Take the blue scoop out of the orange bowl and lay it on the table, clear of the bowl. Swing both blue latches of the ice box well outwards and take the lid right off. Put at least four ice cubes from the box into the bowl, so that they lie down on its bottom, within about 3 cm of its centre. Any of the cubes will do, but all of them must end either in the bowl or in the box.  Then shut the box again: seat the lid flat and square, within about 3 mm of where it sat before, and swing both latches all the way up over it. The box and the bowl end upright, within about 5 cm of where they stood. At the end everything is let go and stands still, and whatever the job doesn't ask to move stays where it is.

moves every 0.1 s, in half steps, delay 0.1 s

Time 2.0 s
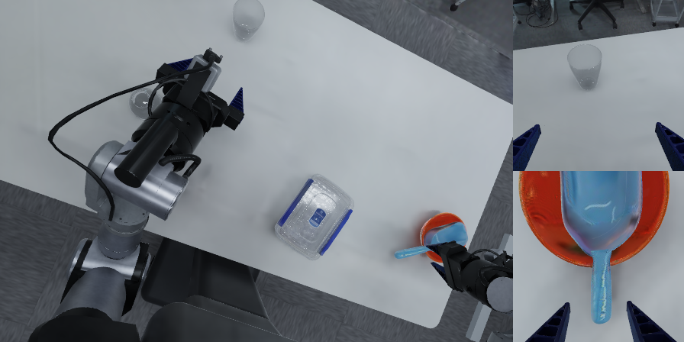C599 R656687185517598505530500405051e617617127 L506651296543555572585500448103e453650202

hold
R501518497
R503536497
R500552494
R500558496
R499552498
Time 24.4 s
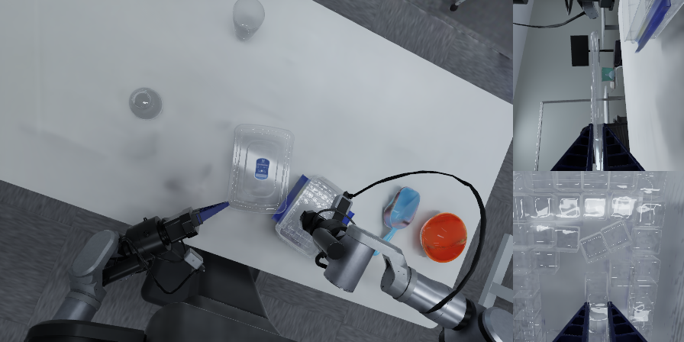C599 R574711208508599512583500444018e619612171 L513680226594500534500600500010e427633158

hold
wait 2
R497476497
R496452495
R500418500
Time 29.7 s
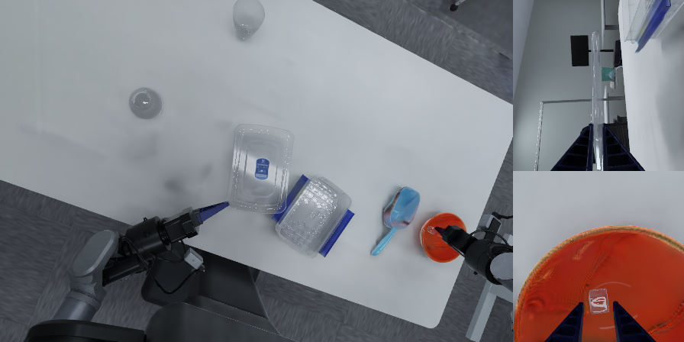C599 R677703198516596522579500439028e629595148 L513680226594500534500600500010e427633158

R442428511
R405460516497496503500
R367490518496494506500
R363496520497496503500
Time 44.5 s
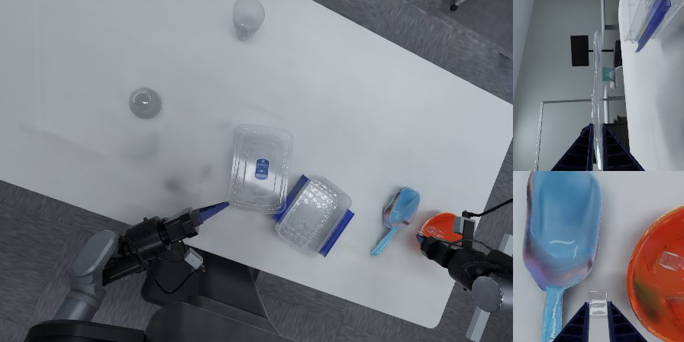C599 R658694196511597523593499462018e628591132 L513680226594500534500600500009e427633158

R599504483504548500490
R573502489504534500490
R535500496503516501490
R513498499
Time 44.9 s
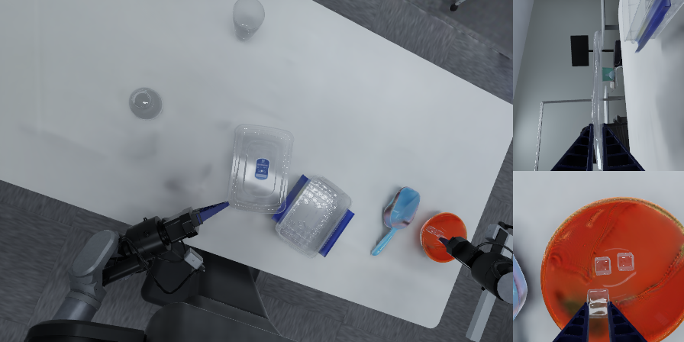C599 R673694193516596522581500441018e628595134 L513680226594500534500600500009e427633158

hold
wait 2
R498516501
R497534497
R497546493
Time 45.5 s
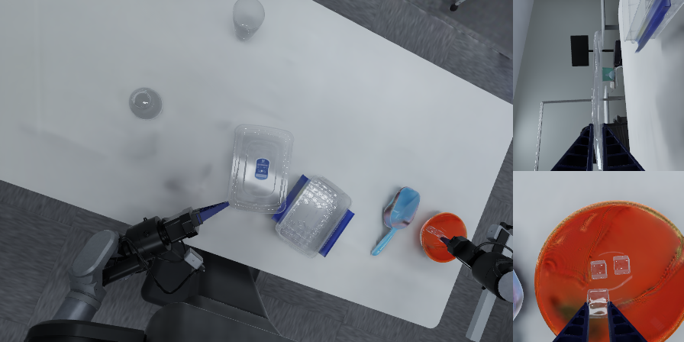C599 R673696193516596522580501440018e628597135 L513680226594500534500600500009e427633158

R500548494
R501540497
R502532499
R503526501
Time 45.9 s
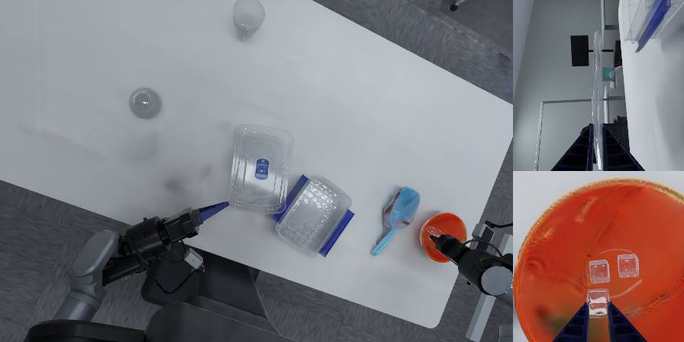C599 R673705192516596522580501440018e626603136 L513680226594500534500600500009e427633158

R502528499
R502516499499500498514
R502504499499500498510
R500498500500500500508
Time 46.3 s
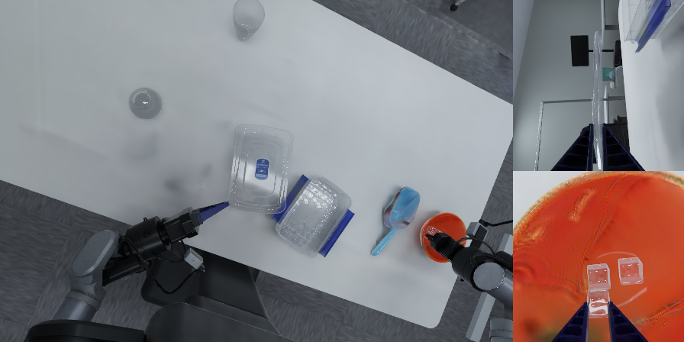C599 R673709192516596522580500440023e626606138 L513680226594500534500600500009e427633158

hold
hold
R504498498
hold
hold
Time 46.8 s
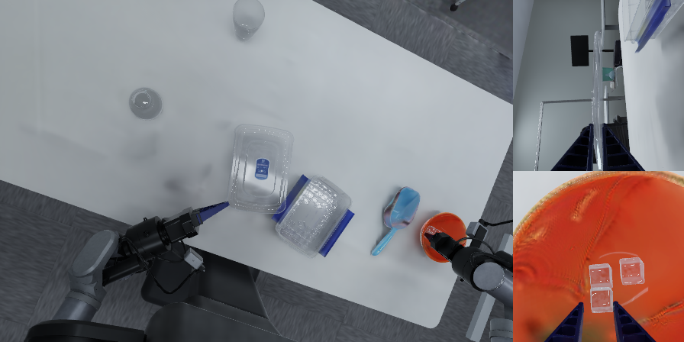C599 R673709192516596522580500440028e626605138 L513680226594500534500600500009e427633158

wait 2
R500474500
R500450500
R492422501
R479410502500496500500
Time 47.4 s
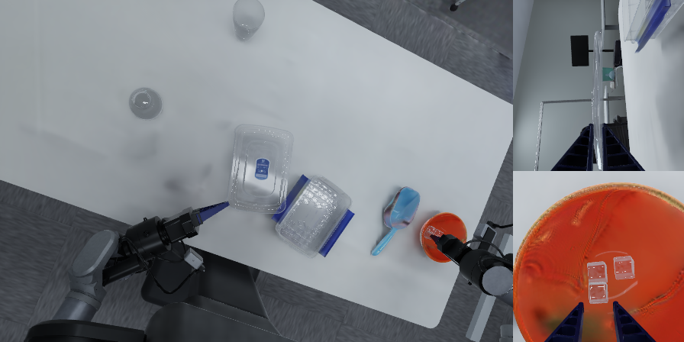C599 R673700192517596522579500439028e627598135 L513680226594500534500600500009e427633158

R438432508498484501500
R401464511496478502500
R367492514494472502500
R359500515494470502500
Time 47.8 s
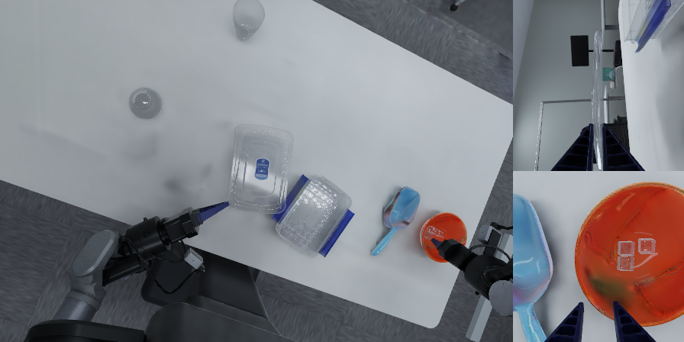C599 R657690194515596522586498449028e628587130 L513680226594500534500600500009e427633158

R350506514495468504500
R354504513495468504500
R352504514495470504500e497540503
R350502519495470504500e496562510
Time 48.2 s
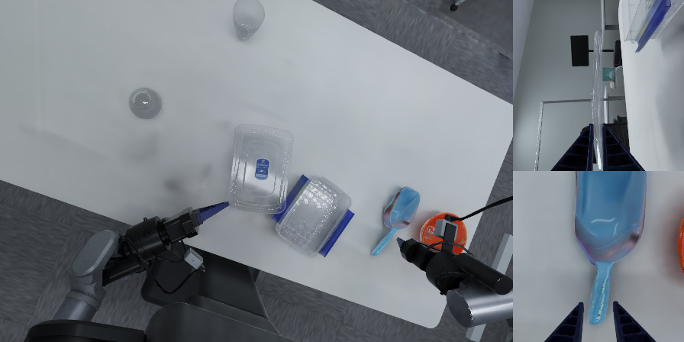C599 R632690196509597520594498467028e628587130 L513680226594500534500600500009e427633158

R351502521495470504500
R352500520497470503500
R352500518497470503500
R352500518497468503500
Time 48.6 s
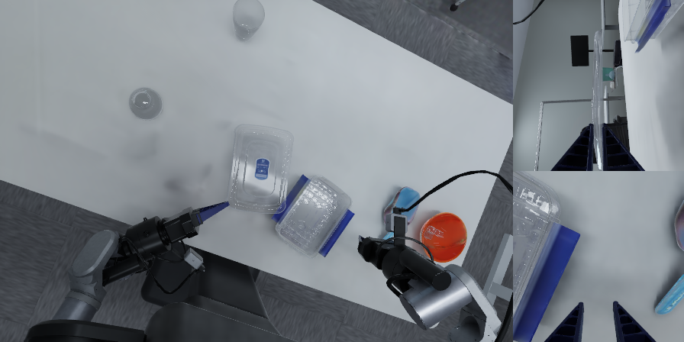C599 R603691199504598518599498486028e626602136 L513680226594500534500600500009e427633158

R356500518497470503500
R358500518495470504500
R391500515496476502500
R420500511498484501500
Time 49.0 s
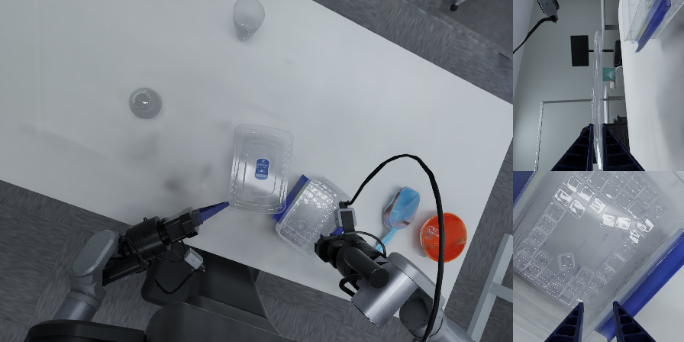C599 R575691202499599515600500507028e620618149 L513680226594500534500600500009e427633158

R461500505500492500500
R486500502e500500511
hold
hold
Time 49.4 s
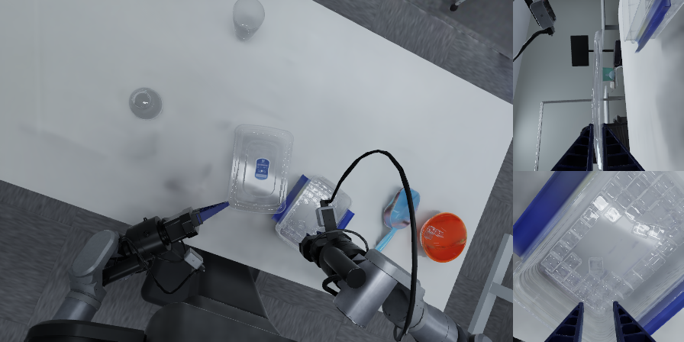C599 R569691203499599514599499512028e617623156 L513680226594500534500600500009e427633158

hold
hold
R496524502
R495546504
R497566503
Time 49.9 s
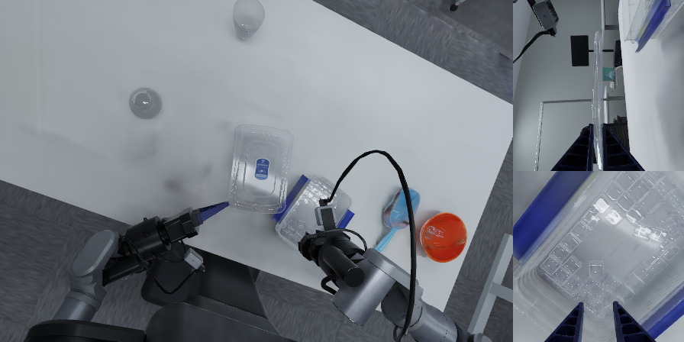C599 R568694204499599515599500512028e616623156 L513680226594500534500600500009e427633158

R498574505
R500560500
R499544498
R500536500
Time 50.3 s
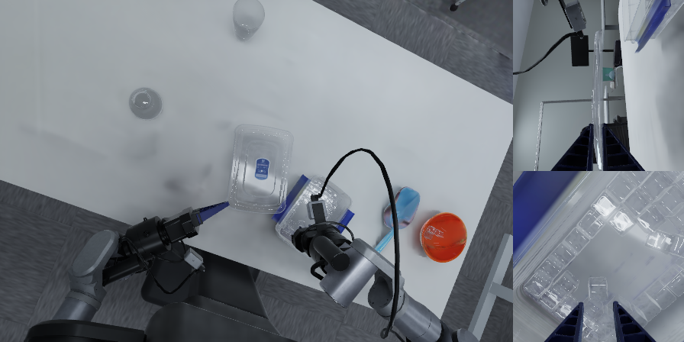C599 R568706205499599515599500512028e613627154 L513680226594500534500600500009e427633158

R500534500
R500520500498500501473
R498508501498500501473
R498502501500500500483
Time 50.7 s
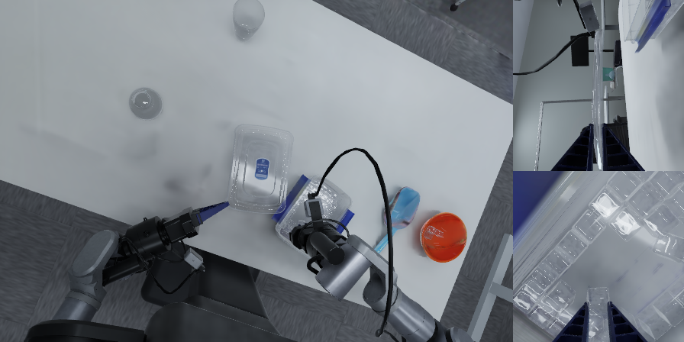C599 R568711205498599514599500512018e612628154 L513680226594500534500600500009e427633158

R498502501500500500483
R500502500500500500483
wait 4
R499478498
R498454496
R501422497
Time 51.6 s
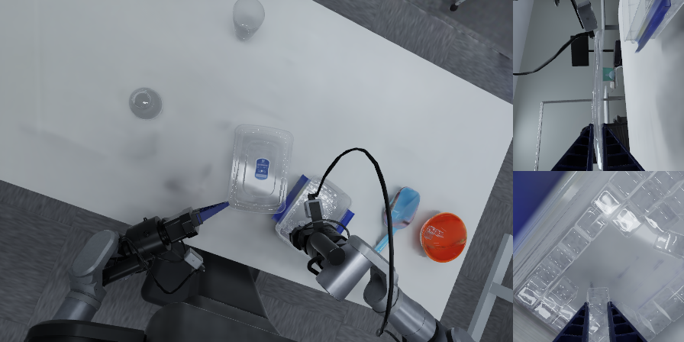C599 R567707204498599513599500512018e613627154 L513680226594500534500600500009e427633158

R503402497
R523410497504504500490
R542430498504508500490
R590466487504516498490
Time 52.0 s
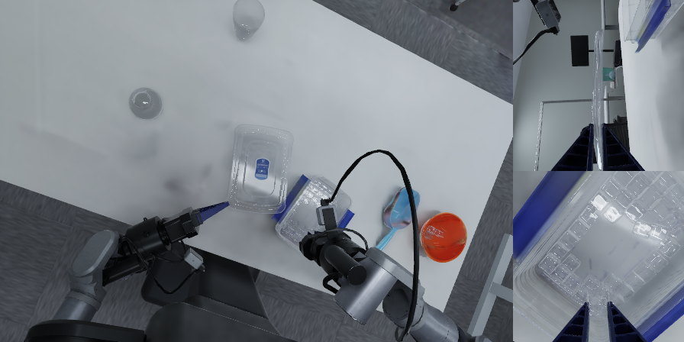C599 R572690203498599514600501509018e619618151 L513680226594500534500600500009e427633158

R626492485506524498490e550408417
R646506476505528496490e541400410
R647506478505528496490
R648508476503530497490
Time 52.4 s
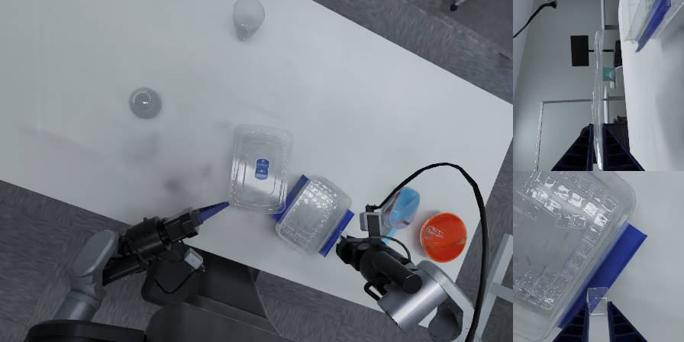C599 R594690200501598518600500494018e626603139 L513680226594500534500600500009e427633158

R651508477503530497490
R649508477503530497490
R651508477505530496490
R651506477505528496490
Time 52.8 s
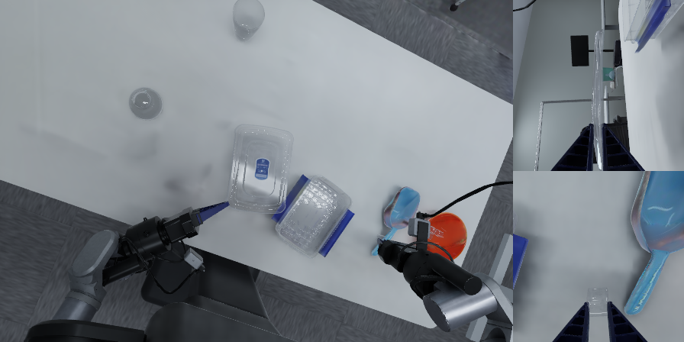C599 R623691196506598520597500474018e628589130 L513680226594500534500600500009e427633158

R652506474503528497490
R652506476506530498490e497514493
R652506476505530496490e497532497
R642508478506530498490
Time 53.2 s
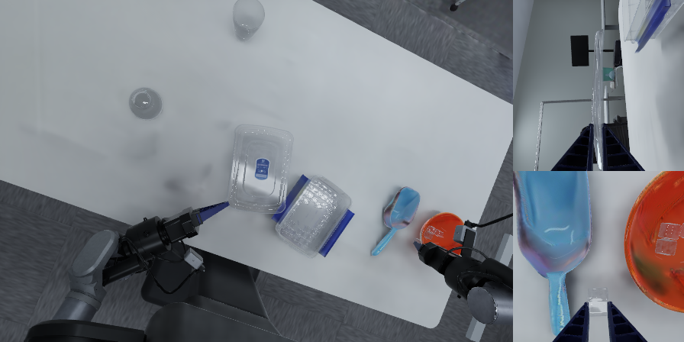C599 R657693191512597522589500454018e628588129 L513680226594500534500600500009e427633158

R638506482504530498490
R607504486504524498490
R574502491504516498490
R534500494502508499490
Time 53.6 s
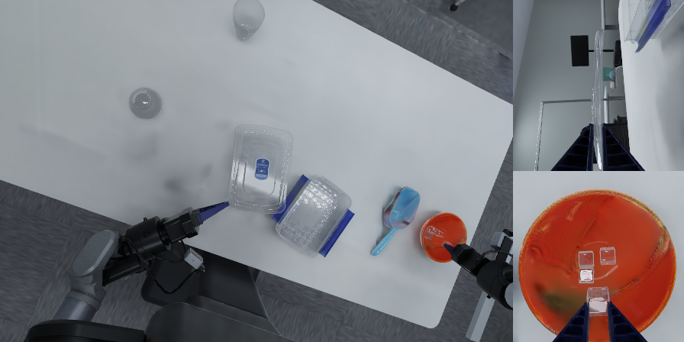C599 R677694188516596522581500442018e628595132 L513680226594500534500600500009e427633158

R513498499
hold
hold
hold
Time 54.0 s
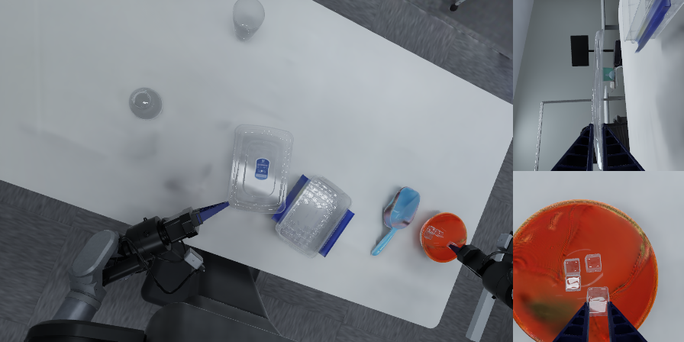C599 R680694187517596522580500440018e628597134 L513680226594500534500600500009e427633158

hold
R498520501
R500538500
R499548498
R504546498
R502540499
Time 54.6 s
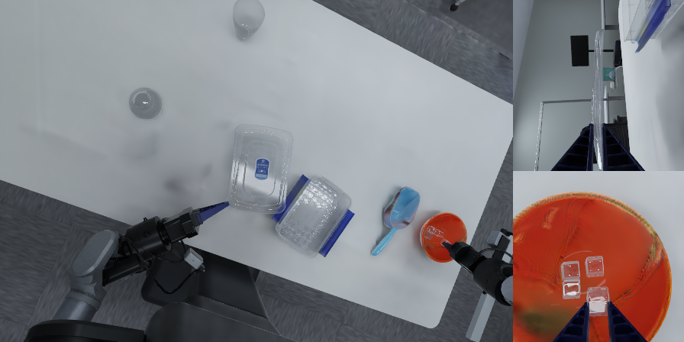C599 R679701188516596523580501440018e627602136 L513680226594500534500600500009e427633158

R501534497
R502528499
R501528497
R502516499500500500514
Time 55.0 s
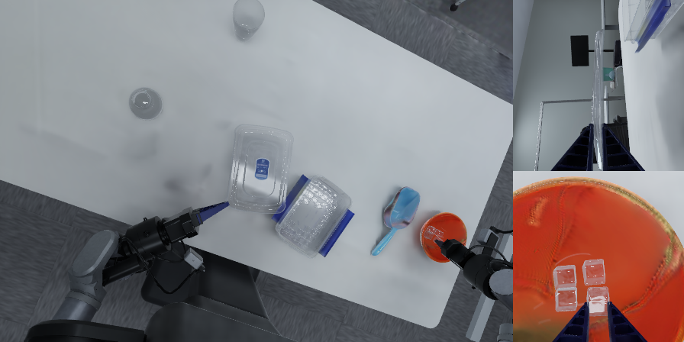C599 R679709188516596523580501440018e625607139 L513680226594500534500600500009e427633158

R503506497500500500510
R502500499499500498508
hold
hold
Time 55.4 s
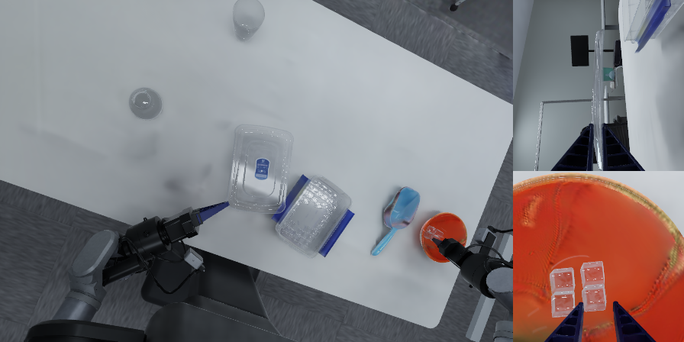C599 R679710188516596523580501440028e625608139 L513680226594500534500600500009e427633158

R505498496
R503498497
hold
hold
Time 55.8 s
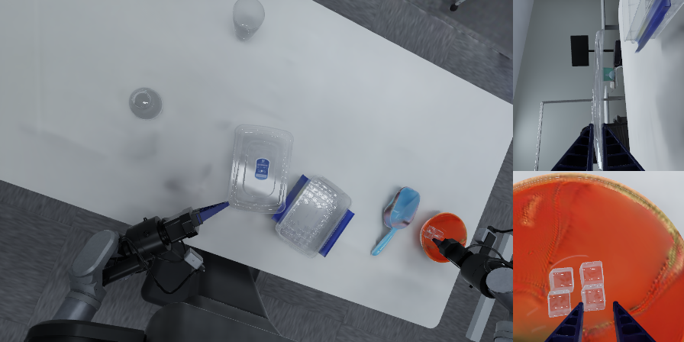C599 R680709188517596523580500440028e625607139 L513680226594500534500600500009e427633158

hold
hold
R500476500
R500454500
R494422502
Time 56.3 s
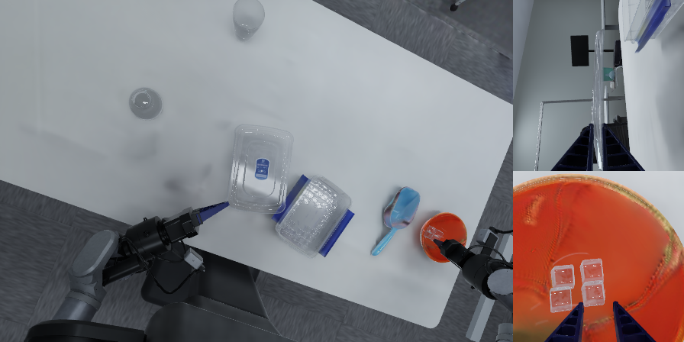C599 R680706187517596522580500439028e626605137 L513680226594500534500600500009e427633158

R483406505
R448418511499498503508 Le511502491
R411444515497498503508 Le513502490
R378468518495496504514
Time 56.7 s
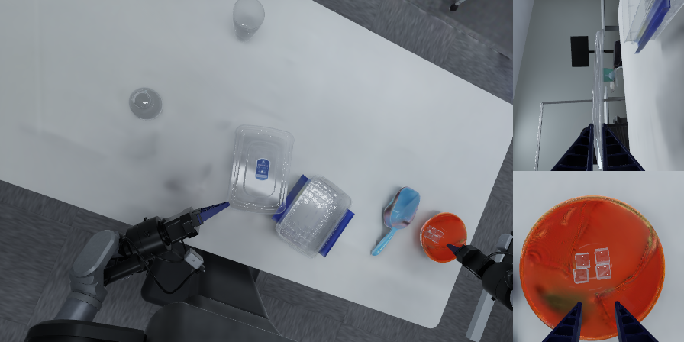C599 R674690188517596521579500438033e628591131 L513680226594500534500600500009e428633158

R366476521495494504510
R358482522494494507515 L512502493500504500491
R359482521494496507510e499490498 L524502486500510500491
R362480522495496504515 L543502473500518500491
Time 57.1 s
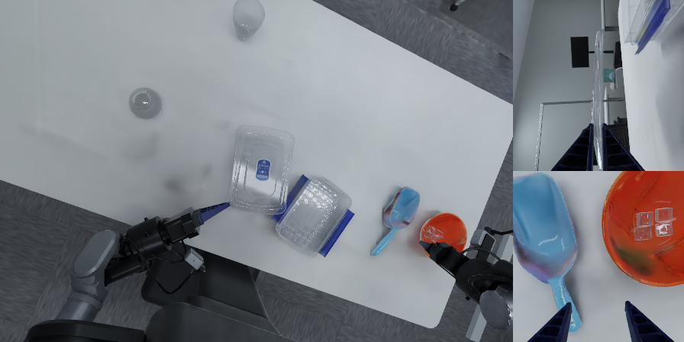C599 R648685192514597518579500439051e628581128 L514680225595500532500600500009e428634158

R361478525498496505510 L555504466500524500491
R359478526498496505515 L573504457500530500491
R361480525495496504510 L582506451500534500491
R360478528498496505515 L584504448500534500491
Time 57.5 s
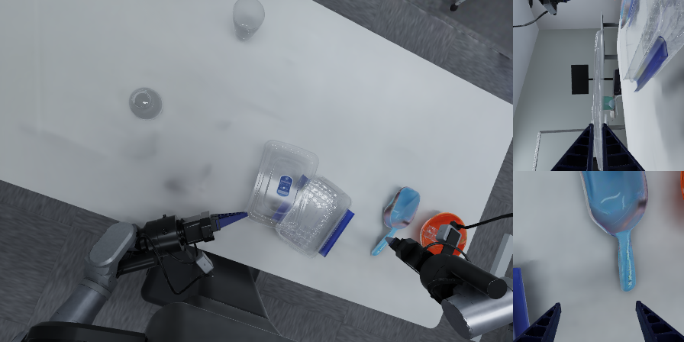C599 R621681196512598514579499439069e628587131 L526681218599500515500600500009e428637165

R363476529498496505510 L585504450500534500491
R364478526498496505515 L577504455502532499491
R362478527497496503510 L566504462502528499491
R365478525497496503514 L549504471500520500491
